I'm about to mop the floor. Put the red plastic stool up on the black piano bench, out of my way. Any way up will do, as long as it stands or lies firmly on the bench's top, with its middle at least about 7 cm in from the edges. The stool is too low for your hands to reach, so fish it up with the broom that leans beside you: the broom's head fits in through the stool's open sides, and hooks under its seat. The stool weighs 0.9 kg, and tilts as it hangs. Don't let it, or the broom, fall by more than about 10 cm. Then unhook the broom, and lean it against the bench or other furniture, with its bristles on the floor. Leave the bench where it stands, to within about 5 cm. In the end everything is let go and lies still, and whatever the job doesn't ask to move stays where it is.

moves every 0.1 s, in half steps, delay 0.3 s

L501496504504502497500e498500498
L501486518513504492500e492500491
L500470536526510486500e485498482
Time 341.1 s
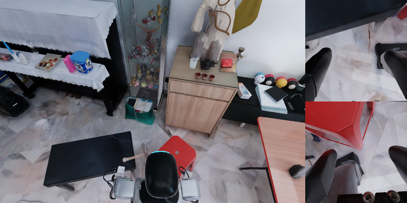C551 R558818316515588544591505459070e546734283 L437814323486590542598518495070e456730290

L499446555537516480500e478496475
L503422566549526476500e472494468
L510398569557536474500e470492465
L519380564559548478500e468488467
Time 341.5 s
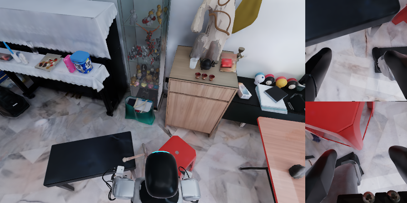C551 R558818316515588544591505459070e546734283 L438812325493587549599513491070e454730288

L530370544558556482500e469486461
L533366525553560489500e469484459
L538374508548560494500e473482460
L538390496542556499500e479484469
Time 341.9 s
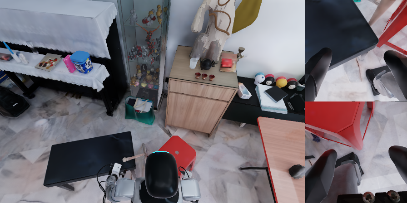C551 R558818316515588544591505459070e546734283 L441796334520568570595503470070e449728282

L529414491535544500500e482486479
L515442491523528502500e487490486
L504468497512512502500e492494491
L498484502506504501500
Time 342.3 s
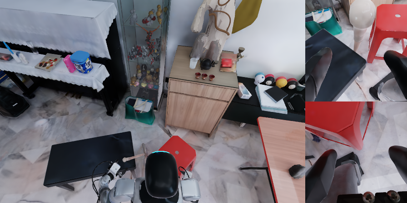C551 R558818316515588544591505459070e546734283 L448778334549549572579511439070e445726276

L493488505
L490490504
L490490504
L490492504
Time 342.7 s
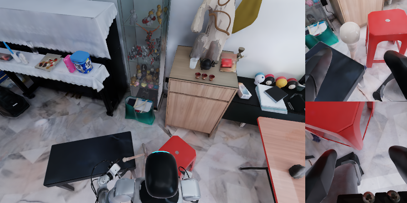C551 R558818316515588544591505459070e546734283 L450773333556545570572515432070e444725274

L492494503
L494496503
L496498503
L496498501
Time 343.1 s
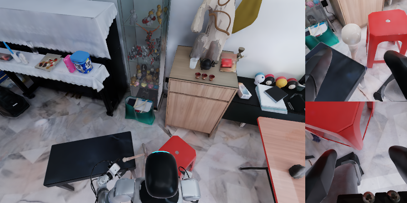C551 R558818316515588544591505459070e546734283 L450772333556544570572516432070e443725274

hold
hold
hold
hold
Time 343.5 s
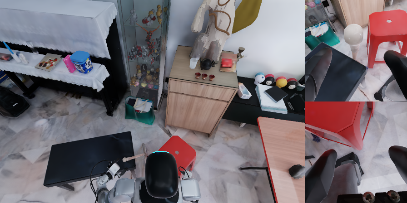C551 R558818316515588544591505459070e546734283 L449772334555544571573516433070e443725274

L514512520500496498500
L525522538
L524524533
L522528523496498499487
L522526521496498499487
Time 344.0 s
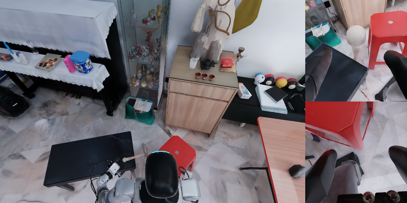C551 R558818316515588544591505459070e546734283 L450772336554543572574517435070e444725275

L526524524498498498493
L523522518
L521518515
L515514506
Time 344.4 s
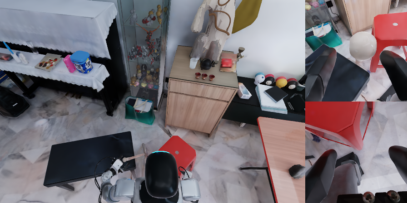C551 R558818316515588544591505459070e546734283 L453775342553542574576516437058e446727283

L514514502496502499487
L515512506498502498487
L516508510500502498493
L516508510
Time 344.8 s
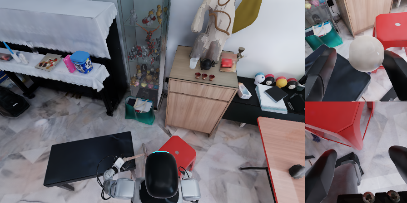C551 R558818316515588544591505459070e546734283 L454777345552543574577515438055e448727289

L516508510
L516506510498500500500
L513504508
L511504504
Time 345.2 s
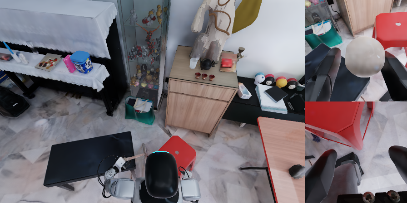C551 R558818316515588544591505459070e546734283 L455779346551544574577515438045e448727291

L512504502
L512502502
L511502502
L511500502
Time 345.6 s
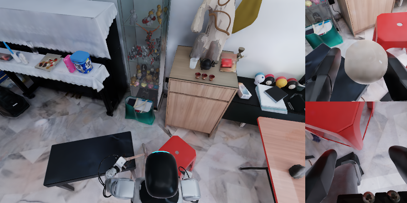C551 R558818316515588544591505459070e546734283 L456779347550544575578515439045e449727292

L509500503
L504500501
hold
hold
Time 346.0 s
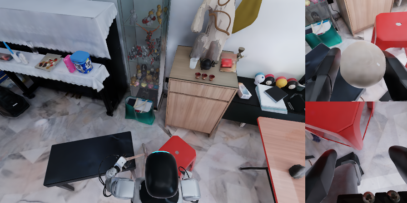C551 R558818316515588544591505459070e546734283 L457779347551544574577514438045e449727292

hold
hold
L500498502500500500460
L500498502500500500460
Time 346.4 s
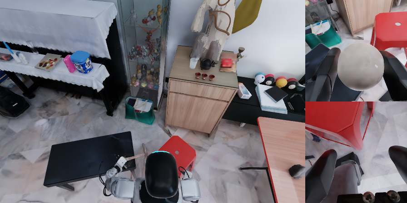C551 R558818316515588544591505459070e546734283 L457779347551544574577514438045e449726293

L500500500500500500469
L496500499500498500478
L496500501500498500478
L496500501500498500478
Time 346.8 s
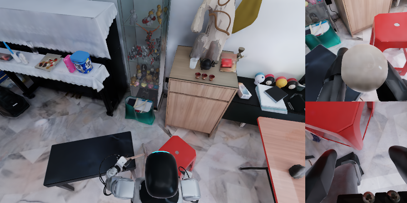C551 R558818316515588544591505459070e546734283 L458779347552544573576514437022e449726293

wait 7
L501500504e500500500
L504496513e503500504
L509494529502498498490e506500509
L516490546501496496490e509500515
L522484561503496493490e511498516
L529474576503496493490e514496524
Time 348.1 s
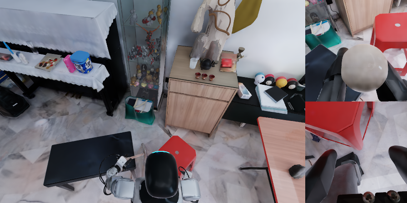C551 R558818316515588544591505459070e546734283 L458779348552544573577513438022e450726294

L535466587503496493490e516496526
L545458596505498491490e521494531
L553450601505498491490e526492532
L556442604503496491490e530492535
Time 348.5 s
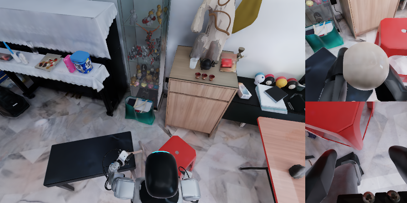C551 R558818316515588544591505459070e546734283 L460777358548543576581512442021e452725299

L554434603503496493490e530490532
L548420604504494497490e530486534
L545406602504494499490e529480538
L549392601508492501490e531474541
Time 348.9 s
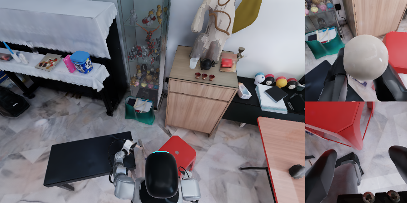C551 R558818316515588544591505459070e546734283 L467770376547540579584508446021e455723306

L553380597508494501490e534468545
L551374587510494500490e536464543
L545368576510492500490e535462539
L541366564510490500490e534462535
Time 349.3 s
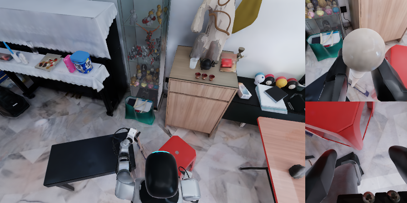C551 R558818316515588544591505459070e546734283 L474758392541542581588506452021e461720312

L538362555510488500490e534460533
L534364545510488500490e534458531
L532370533508490501490e533458527
L528378524508490501490e532460523
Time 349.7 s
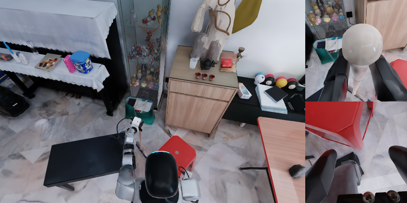C551 R558818316515588544591505459070e546734283 L480741403534542584592505460020e466714318

L523386516508490501490e530462519
L520394511508492501490e525466516
L519402507510494500490e522468512
L519412503510496500490e520474509
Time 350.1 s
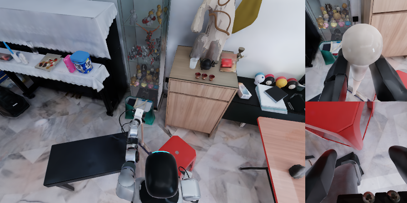C551 R558818316515588544591505459070e546734283 L483725408527542587595504469020e471708322

L519424503510498500490e517478507
L517434503512502500490e511482506
L517446503512504502490e509488505
L515450506515504504490
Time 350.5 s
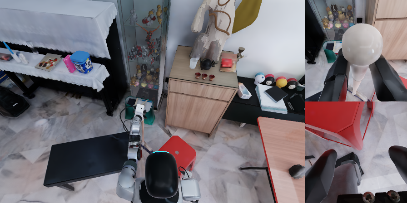C551 R558818316515588544591505459070e546734283 L484716408521543588597502475020e474704324

L517452505515506504490
L517454505512506502490
L517454505512506502490
L515462506511504502490
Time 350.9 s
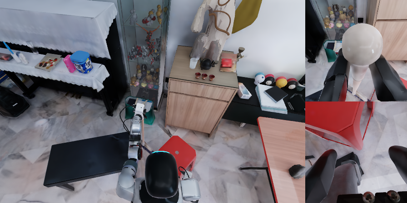C551 R558818316515588544591505459070e546734283 L484714408520544588597502477020e475703324

L509476503509502503490
L504486501
L502492502
hold
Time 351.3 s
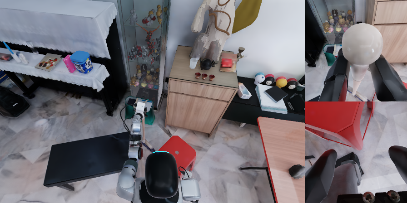C551 R558818316515588544591505459070e546734283 L486710409522540589597503475020e476703324

hold
hold
hold
hold
